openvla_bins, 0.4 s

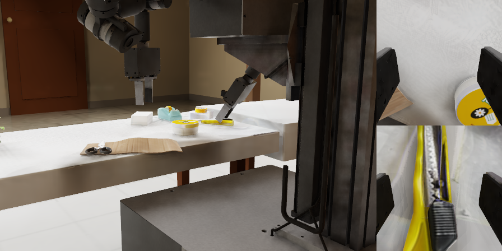R 124 -33 1405, -50 78 37, 38 -18 91, 59. L -138 -82 1215, 1 98 19, 35 -18 92, 52. Camera 265, 0 -98 -19

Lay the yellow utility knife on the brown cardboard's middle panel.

126 131 129 128 128 128 171 128 128 128 128 128 128 149
